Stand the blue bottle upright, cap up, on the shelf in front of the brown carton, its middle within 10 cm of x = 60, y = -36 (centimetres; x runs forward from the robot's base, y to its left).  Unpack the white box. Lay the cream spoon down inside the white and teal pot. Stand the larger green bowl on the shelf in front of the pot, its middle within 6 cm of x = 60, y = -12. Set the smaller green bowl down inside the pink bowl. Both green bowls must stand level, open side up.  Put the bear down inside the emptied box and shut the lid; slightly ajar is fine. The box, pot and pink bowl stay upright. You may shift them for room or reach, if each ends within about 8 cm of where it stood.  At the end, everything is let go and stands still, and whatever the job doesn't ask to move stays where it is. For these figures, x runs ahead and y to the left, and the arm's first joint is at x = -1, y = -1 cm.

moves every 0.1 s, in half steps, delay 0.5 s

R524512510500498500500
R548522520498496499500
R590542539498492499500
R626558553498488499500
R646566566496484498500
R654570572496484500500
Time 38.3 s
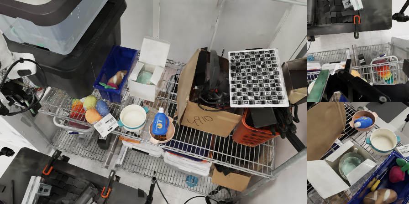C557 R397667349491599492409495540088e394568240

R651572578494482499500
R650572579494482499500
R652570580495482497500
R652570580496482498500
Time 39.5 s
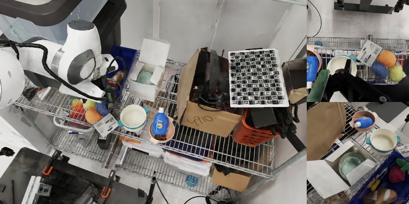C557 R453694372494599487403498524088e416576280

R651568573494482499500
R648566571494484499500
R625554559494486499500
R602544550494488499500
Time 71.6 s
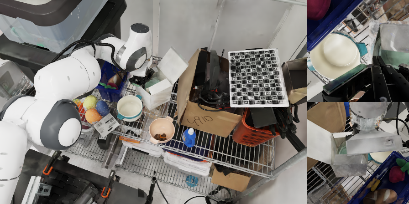C557 R489730420499600499583502556004e431631321

hold
hold
hold
hold
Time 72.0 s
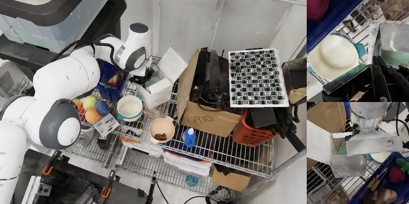C557 R489730421500600499583501556004e431631321

hold
R500498500500500500516
R500498500500500500516
R500498500500500500516
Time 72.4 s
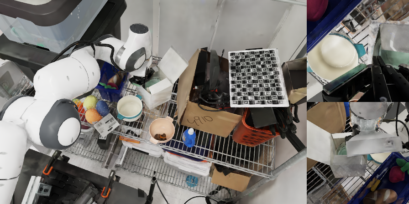C557 R489730421500600500583501556004e431632321

R498500499500500500507
hold
hold
R496502498
R496502498
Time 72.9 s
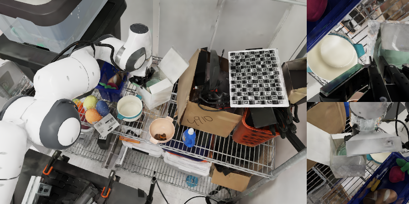C557 R490730421500600500583500556020e431631321

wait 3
R500478496
R501452498498502499500
R509442500496502487500
R515440501492504476500
R526454502487508455500
R536470505485510438500
R543486508484512426493
R549496514484510422493
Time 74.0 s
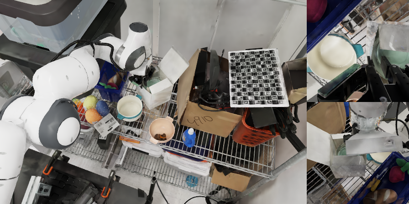C557 R490728422501600501583499556020e430631321

R549508514488508431493
R549518514492506442500
R546534508494502459500
R545548500497500471500
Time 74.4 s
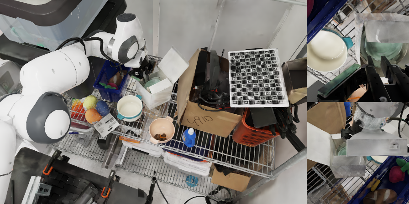C557 R494720424521598496583484553019e424629323

R541538490498498481500
R539524482498498486500
R536494469498496490500
R534472459499496493500
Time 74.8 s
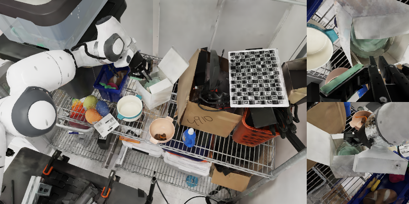C557 R499721423551585487577461550012e415635326

R530462450
R524460440
R506468458489484503500
R490476477484468510500
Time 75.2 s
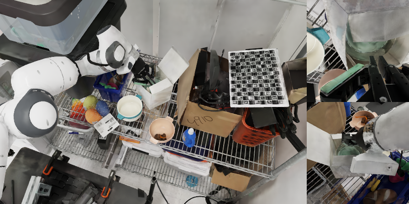C557 R505726421556582487575457550012e415637327

R474480498476448517500
R465482511468434522500
R465484516468430524500
R471484517469430525500
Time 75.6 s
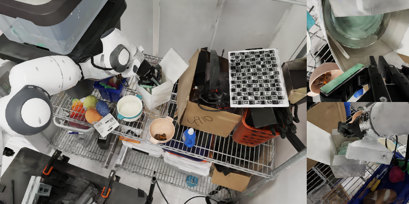C557 R511722415558581488574454549012e414631326

R478486513471428526500
R480488512469424525500
R481490511468420527507
R479492510467416526507
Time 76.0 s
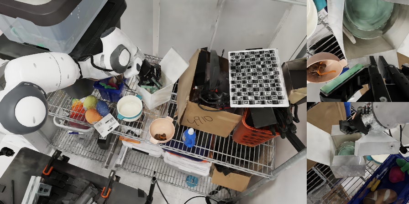C557 R508720415554584492562468571012e414625324

R480492508466416527508
R482490504464414526500
R486488506462416526506
R490488506463416524500
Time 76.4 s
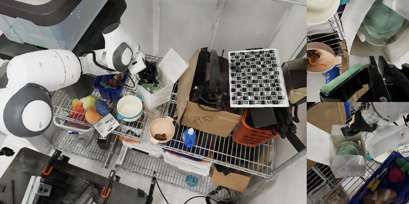C557 R505719416546589495541484590012e418621322

R494490508465418525507
R497494510466420523500
R505500512473434518500
R511504513478446513500
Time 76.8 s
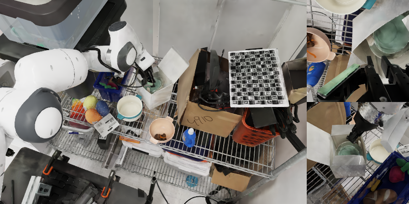C557 R501719417532595497498504600021e425619319

R517508511486464506500
R520506508490478502500
R521504506494488499500
R521502504496492498500
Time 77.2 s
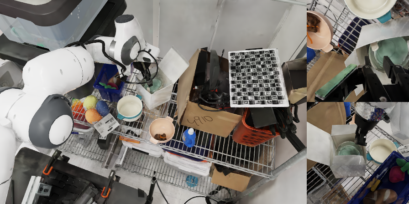C557 R497717417521597492460516590028e430622319

R520500501496494498500
R520500501496494498500
R517498502
R512496506
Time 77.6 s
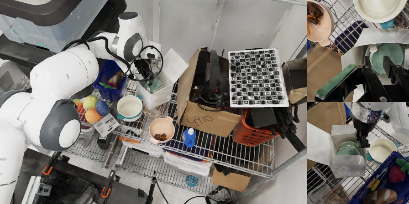C557 R497718418518598490448518583028e432626319

R507494508
R502494505
R498496504
hold
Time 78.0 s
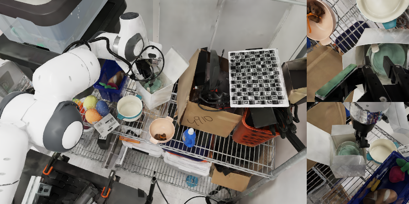C557 R498719417519598489447520582028e433628319

hold
hold
hold
hold
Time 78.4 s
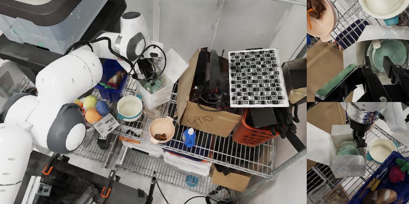C557 R499718419519597489446520582028e434630320

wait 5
R498526495497500501500
R497552492496500503500
R496564491
R496566494498498504500
R494546499
R492528503
R493510505
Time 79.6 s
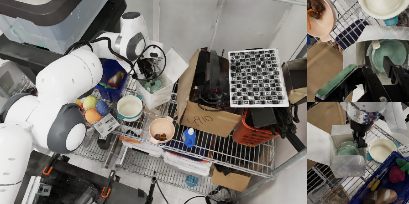C557 R499720418519597488446521581028e434631320

R495500506
R497496505
R497494505
R497494505
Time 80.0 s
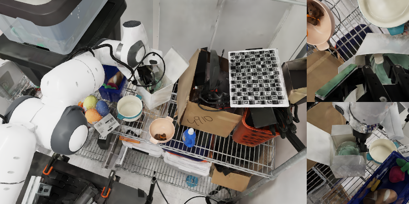C557 R498729415518597485445522581028e434634320

R497494505
R496494503
R496494500
R496494498
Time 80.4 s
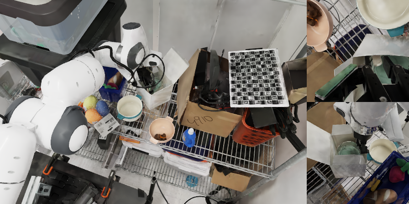C557 R498730416518597486445522580028e434634321

R498496499
hold
hold
hold
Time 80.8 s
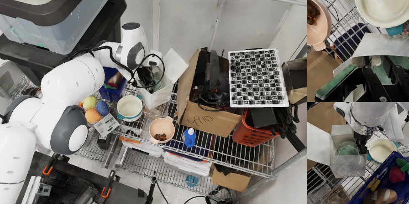C557 R497730416518598487445521581028e434633320

hold
hold
hold
R499502502499502502471
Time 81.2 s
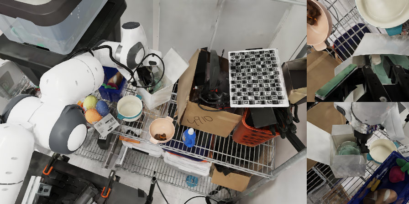C557 R497729416518598487445521581028e434632320

R499502502499502502471
R499502502499502502474
R502502501499502502483
R502502501500500500485
R502502501500500500485
R502502501500500500485
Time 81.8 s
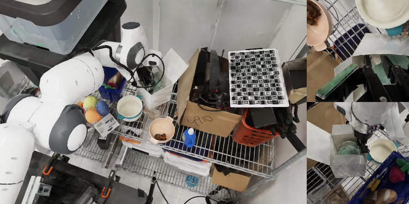C557 R497729416518598487445520581017e434632320

hold
hold
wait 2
R500480504
R498458508
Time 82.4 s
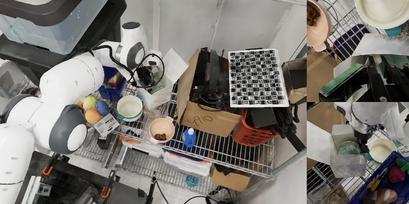C557 R497729416517598487445520581015e434632320

R495424511
R494394512
R489366512502500496490
R486348509503498495490
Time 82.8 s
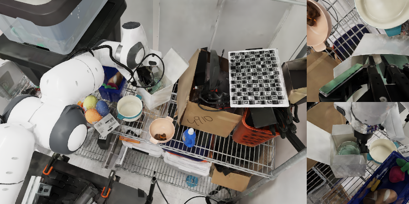C557 R497729416517598487445520581015e434632320

R484364505
R486386497
R490430493
R496466491
